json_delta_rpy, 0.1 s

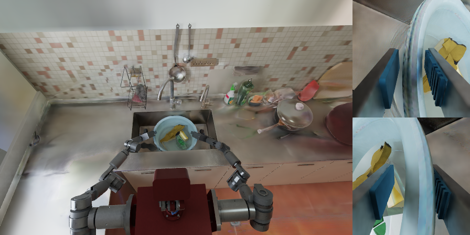R 624 -194 113, 67 43 -61, 0 -82 -57, 35. L 630 131 129, 60 -49 -63, -2 -80 60, 27. Camera -97 -2 1413, 56 -3 -83, -5 -100 1

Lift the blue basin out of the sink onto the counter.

{"right": {"position": {"x": -0.1, "y": -0.7, "z": -0.1}, "grip": 0.38}, "left": {"grip": 0.33}}
